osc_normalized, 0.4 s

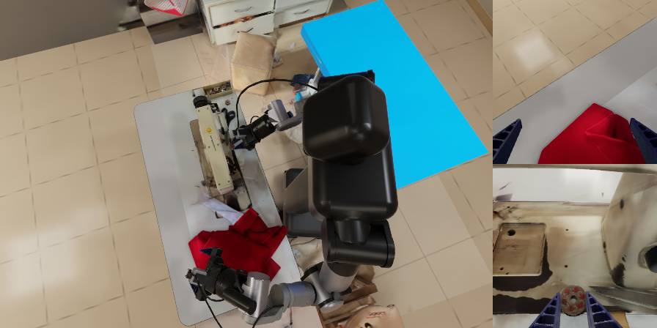R 351 -190 40, 76 31 -57, 38 -92 0, 25. L 437 330 202, 78 -20 -59, -26 -97 -2, 103. Camera 260 203 1123, 2 -27 -96, -100 -5 0

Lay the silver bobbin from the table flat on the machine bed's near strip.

[0.027, 0.088, -0.022, -0.005, -0.003, 0.037, 1.00, 0.000, 0.000, 0.000, 0.000, 0.000, 0.000, -1.00]
